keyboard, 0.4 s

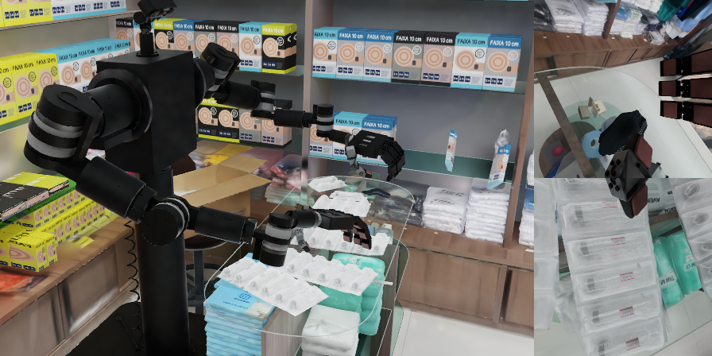R 163 831 1624, -27 53 80, 87 50 -4, 117, tips -37 84 168, 70 208 225, 70 236 199, 64 257 170. L 448 792 2207, -3 66 -75, -100 -4 1, 65, tips -23 -98 158, -17 -162 173, -24 -186 151, -25 -204 122. Camera 873, 0 34 94, 100 0 0

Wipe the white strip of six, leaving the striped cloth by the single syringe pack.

R> a8 f2 s4 e2 index 3 -1 -1 middle 2 0 0 L> x1
